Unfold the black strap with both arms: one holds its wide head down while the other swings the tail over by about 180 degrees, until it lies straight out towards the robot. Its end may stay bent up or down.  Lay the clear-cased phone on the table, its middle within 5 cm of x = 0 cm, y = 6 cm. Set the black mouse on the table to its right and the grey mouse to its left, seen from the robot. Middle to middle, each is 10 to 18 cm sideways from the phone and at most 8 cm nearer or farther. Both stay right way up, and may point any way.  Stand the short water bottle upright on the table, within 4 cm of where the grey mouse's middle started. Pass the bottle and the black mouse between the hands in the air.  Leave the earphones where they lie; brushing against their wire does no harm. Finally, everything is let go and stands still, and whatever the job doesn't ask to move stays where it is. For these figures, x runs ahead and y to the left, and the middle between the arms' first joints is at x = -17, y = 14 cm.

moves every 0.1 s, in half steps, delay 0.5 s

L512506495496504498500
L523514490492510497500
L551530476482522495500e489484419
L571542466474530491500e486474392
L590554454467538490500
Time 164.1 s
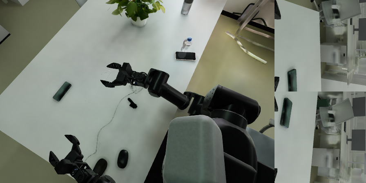C571 R447696348408525531531499595092e583693292 L397698251424527559560498580092e518693169

L602556452465542488500
L604562445461542489500
L603562448461542489500
L605562449462542488500
L606562451462544488500
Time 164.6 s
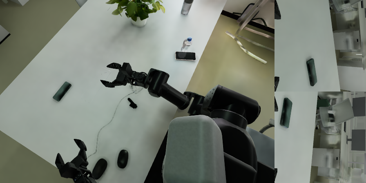C571 R447696348408525531531499595092e583693292 L409705247437540567574505567092e516690155

L608562449462544488500
L609564448462544488500
L605562449464542487500
L600560450465542488500
L580546460471534491500
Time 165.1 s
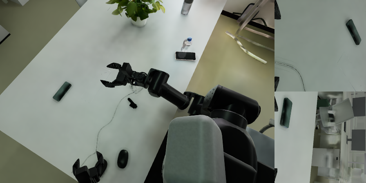C571 R447696348408525531531499595092e583693292 L436720235469567568594512532092e511676132

L568538468476528492500
L546524480485520495500
L529516485489512497500
L513508494496506498500
hold
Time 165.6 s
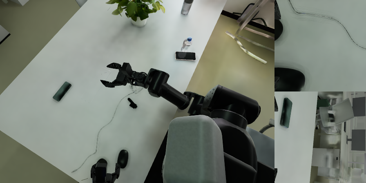C571 R447696348408525531531499595092e583693292 L462735223499587550600505493092e500661122

hold
L497500497
hold
hold
hold
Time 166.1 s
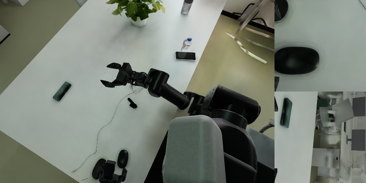C571 R447696348408525531531499595092e583693292 L471740219508591540598500480092e495658122

hold
L510506505
L519512510500502500500
L539526519500506500500
L548536527500508500500
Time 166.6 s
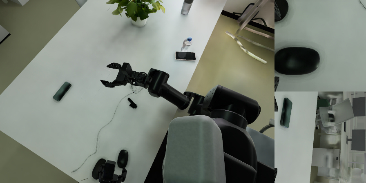C571 R447696348408525531531499595092e583693292 L470740219508591540598500480092e495658122

L543544524
L526548514
L511540506
L505530503
L500518503
L500514503
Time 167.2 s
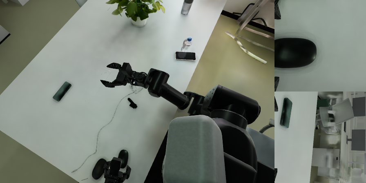C571 R447696348408525531531499595092e583693292 L478747223509592539597500477092e496661124

L500508503
L501504504
L501500504500500500460
L501500504500500500460
L500500503501500499460
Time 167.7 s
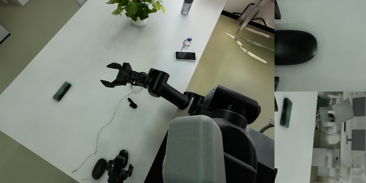C571 R447696348408525531531499595092e583693292 L479754223510592539597500477092e497665126

L501500504501500499474
L501500501500498500482
L501500501500500500482
L501500501500500500482
hold
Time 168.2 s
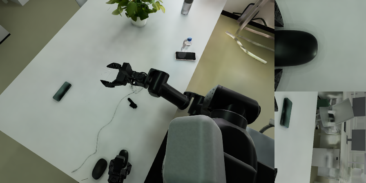C571 R447696348408525531531499595092e583693292 L479754223510592539597500476067e497665126

hold
hold
hold
R508502490500494497500 L499492499
R514506480503486495500 L500486500
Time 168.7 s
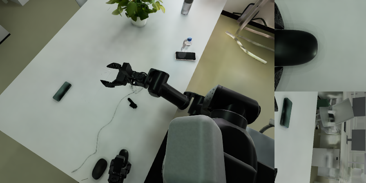C571 R447696348408525531531499595092e584692292 L479754223510591539597500477064e497665126

R529512461506474489500e555482558 L499472501
R541520444507462483500e570472575 L500464500
R552524432510454481500 L497446505
R553524428510452481500 L497434511
R556526428510452478500 L489436542508506500490
R556524428510452478500 L487446566513510499490
R555524427511452479500 L486466583513510496490
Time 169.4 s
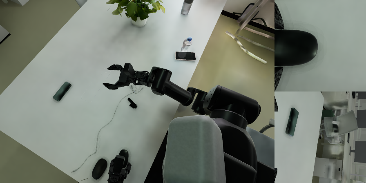C571 R451697342406529518518496598092e590690299 L479751223510592539597499477064e497665126

R555526427511450479500 L485482588511510498490
R551526425508450479500 L485490591511510498490
R546524429510452481500 L488492591513510496490
R539524430510452481500 L487492584513510496490
R533526432510450481500 L489492574511508498490
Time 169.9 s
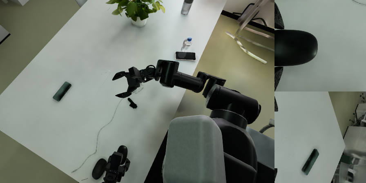C571 R465703323413546481473489596092e602680316 L478738232513590543596499473064e492665130

R525528426510452481500 L488494562509508498490
R521534419510454481500 L493494555507506499490
R511530423508458482500 L491496541506504500490
R502526436506464486500 L497496532504504499490
R497516457505476490500 L496498522
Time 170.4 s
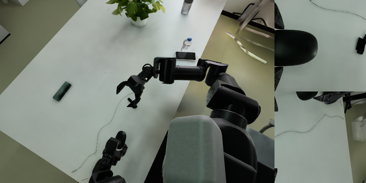C571 R477709304439562451433491573092e601670330 L475736253519584550594499465064e486672144

R499512472503484495500 L497496521503504500490
R498504489501492499500 L498496513
R499502496 L498498504
hold
hold
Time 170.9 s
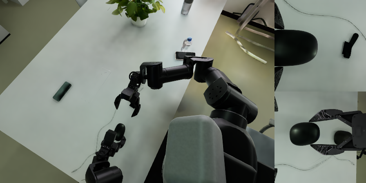C571 R481717285471574439410499543092e585668335 L473735264522582553592500462064e484674152

hold
R496508490
R492514483
R486530464
R480542451
R482546447
R483542451
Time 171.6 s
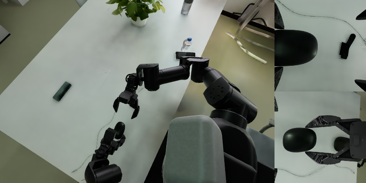C571 R481718284473574439408500539092e582669334 L473735265523581553592500460064e483674153

R484538461
R486536464
R490528477
R494518484
R496508493
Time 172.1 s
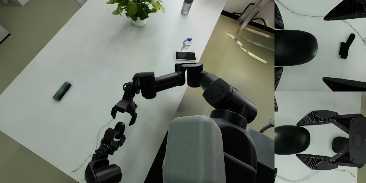C571 R477726274473574439408499539092e577673330 L473735265523581554592500460064e483674153

R499504496
R499502499500500500460
R500502500500500500460
R500500500500500500460
R500500500500500500476
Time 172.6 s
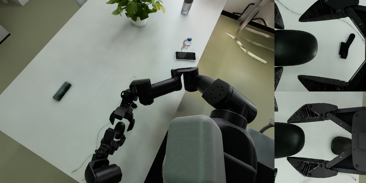C571 R474733267474574438408500539092e574677325 L473735265523581554592500460064e483674153

R500500500500500500483
R500500500500500500483
R500500500500500500483
hold
hold
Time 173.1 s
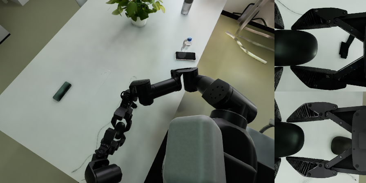C571 R474733267473574438408500539063e573677325 L473735265523581554592500460064e483674153

hold
hold
L499500501500498500529
L499500501500498500529
L500500500500500500525
L502502496499500499512
L502502496
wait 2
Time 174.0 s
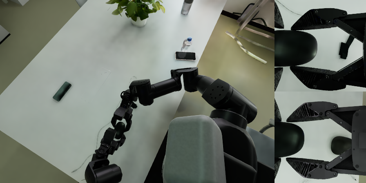C571 R474733267473574438408500539063e573677325 L473734266523581554592500460073e483674153

hold
R506500513500502500490
R513498526499504501490
R537500550497506503490 L497498497
R560502567493508504490 L497496497
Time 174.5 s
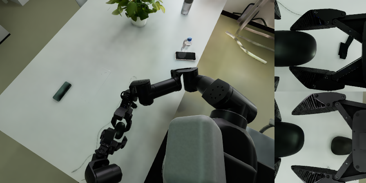C571 R474733267473574438408500539063e574677325 L473734266523581554592500460092e483674153

R597512566493510504490 L495488494
R620516556493512504490 L496482493
R638520546491510502490 L497480500503498500495
R636520547491510502490 L500478508503498500495
R638520546493512501490 L508492527504496499486
R639522547493512501490 L516502545506494500488
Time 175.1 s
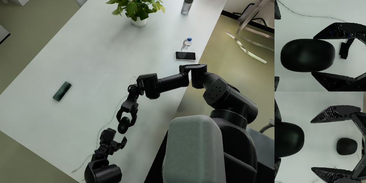C571 R483733277469571437410499543063e587672329 L473734265523581553592499461092e483674153

R638524543492510500490 L521514554506494497482
R636528544493510498490 L525520555506494497487
R616532536493508498490 L522522558504494499481
R597540531495506497490 L528520558504494499486
R556550517 L527520560506494497481
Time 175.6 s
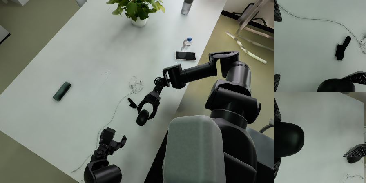C571 R514736288459563435414497552063e616654335 L473731267522580556593500463084e483675154

R526558511 L527520560506494497487
R504542502 L525522558504494499482
R496528504 L527520560504494499487
R496518501 L527520560506494497481
R497516500 L527520560506494497486
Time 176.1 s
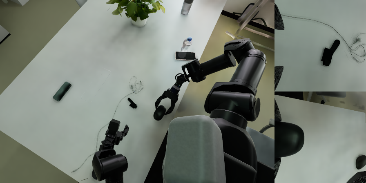C571 R541742297454559434418500557063e623639338 L478736280519578560595501469059e488681164

R499508499500500503530 L524520557504494499482
R499502499500500503530 L525518555504496499488
R500500500500500500526 L523516549504496499485
R500500500500500500512 L519516545503496497490
R501488501 L518512541503496497489
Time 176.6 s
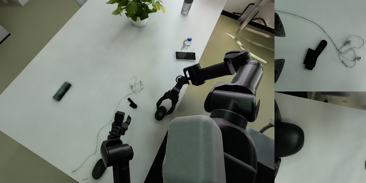C571 R543751298454559434418500558063e626649332 L483741295516575564597501475035e494686175

R503474503 L515510538504496499493
R505444512 L512508532504496499494e496496517
R506422516 L511508525e491494514
R470440535501502499482 L502504517
R436470549500504497482 L503502516
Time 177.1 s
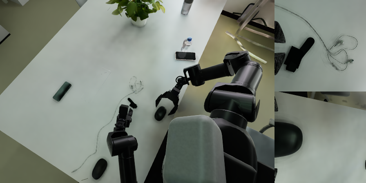C571 R543751298453558434419500558092e626649332 L487746306514573567598500479014e499688184

R400490565499510501464 L506500516503498500496
R381500574500512506472 L506500516
R376506574500512506462 L505500509e486494502
R373504577501512504473 L503498506e479492500
R380508570501512504464 L496498501
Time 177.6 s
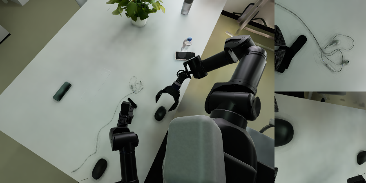C571 R538739305452559435420501560081e621639339 L490748312513572569598499482004e499688188

R390514563501510504475
R415524546500508503477
R432528535499508501487
R458526519499504501486 Le483492499
R472518511499502501492 Le482492498
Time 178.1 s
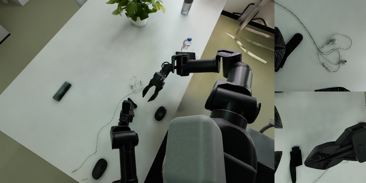C571 R513741321446558439425501567035e615657334 L491748314513571569598499483000e498687189

R488510505 L496502498
R496504501
hold
hold
hold
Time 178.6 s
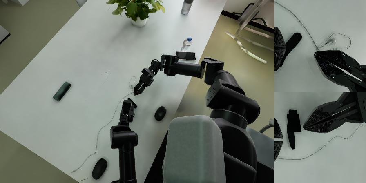C571 R496747330442557442429500571001e600669331 L491748314513571570598499483000e496687189

hold
hold
hold
R493508495 L499506499
R489516494 L500514497
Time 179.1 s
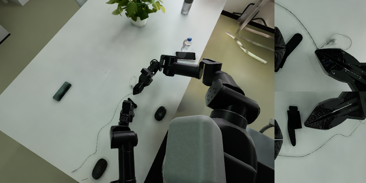C571 R495748330442557442430500571000e598670331 L491748314513571570598500482000e496686189

R490518492 L500518494
R493518495 L502518496
R493520498 L500518497
R492520497 L501518499e489494499
R495516497 L504516499e487494501
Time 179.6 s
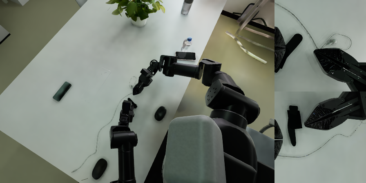C571 R494749330442557442429500571000e597671330 L491749314513570570598500482000e495686189

R497516500 L499518499
R499520501 L499520499
R500514500 L501512499
R504512499 L503512495
R507508499 L503512495
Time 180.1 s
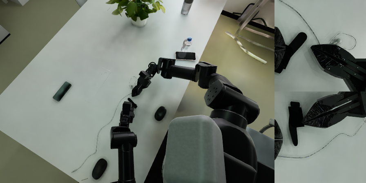C571 R493754329442557442429500571000e593674328 L491753314513570570598499483000e495686189

R507508499 L503512495
R507508499 L502510493
R507508499 L503510492
R507508499 L503510492
R507508499 L503510492
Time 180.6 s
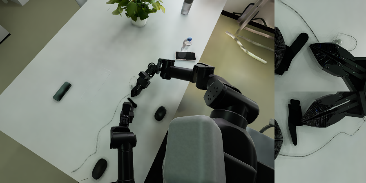C571 R491755329441556442429499571000e590675327 L490754314513570571598500482000e494686189

R507508499 L503510492
R507508499 L502510493
R507506499 L502510493
R507506499 L502510493
R500506494 L502510493
R491504490 L502510493
R484502485 L502510493
R480502480 L502510493
R481494479 L502510493
R484488479 L502508493
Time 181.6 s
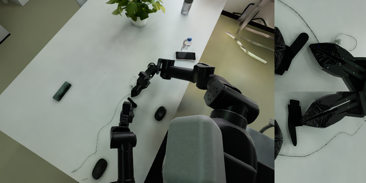C571 R491755329441556442429499571000e591675327 L490754315513570571598500482000e494686189

R496472477 L502508493
R504456480 L502508493
R515448478 L502508493
R521450473 L502508493
R531458469 L502508493
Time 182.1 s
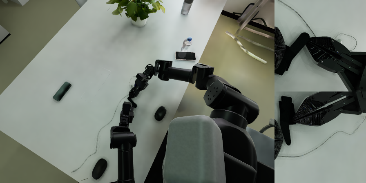C571 R488755324442557442429501571000e592674327 L490754315513570571598500482000e494686189

R537464467 L502508493
R544476466 L502508493
R546484464 L502508493
R547498466 L502508493
R546506467 L502508493
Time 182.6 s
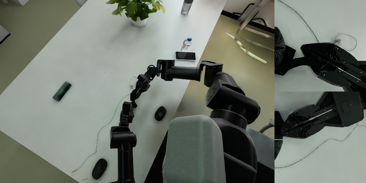C571 R491746319442557442430501571000e601670329 L490754315513570571598500482000e494686189

R543518473 L502508493
R541526480 L502508493
R529530490 L502508493
R519530494 L502508493
R510524496 L502508493
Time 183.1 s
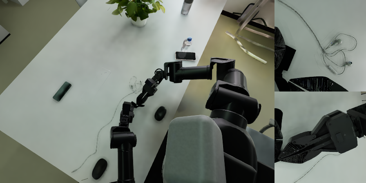C571 R503743310442557442429500571000e613664330 L490754315513570571598500482000e494686189

R507520499 L502508493
R501508501 L502508493
R496498501 L502508493
R493494501 L502508493
R494494503 L502508493
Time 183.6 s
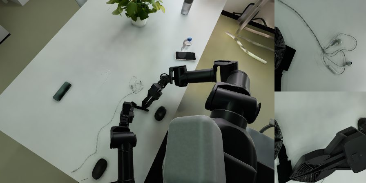C571 R511750306442557442429500571000e617664327 L490754315513570571598500482000e494686189

R496494501 L502508493
R496494501 L502508493
R496494501 L502508493
R496496501 L502508493
R497498503 L502508493
L502508493
L502508493
L502508493
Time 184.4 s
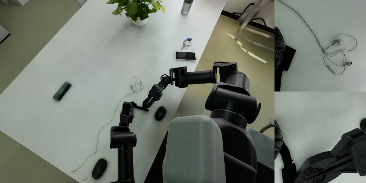C571 R512752306442557442429501571000e617665326 L490754315513570571598500482000e494686189

L502508493
R503486503 L503498492
R505472506 L502488490
R516442515 L498464486
R523420520 L494438487
R531422531501504499514 L478434461496506504517
R541438536501508499506 L461444433491510508517
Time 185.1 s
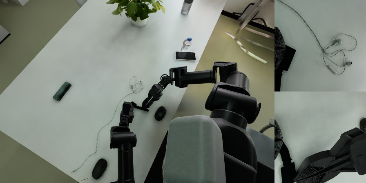C571 R511751306442557442429500571000e618663327 L491754314513570570598500482000e494685188

R550462544502516496508 L445460412488512511534
R554478548500522494500 L447472405487514509526e438456440
R570486563500530494513 L446478404484514509536
R582486582500538494511 L444478402484514509526
R591484598500544494519 L447480402485514511535
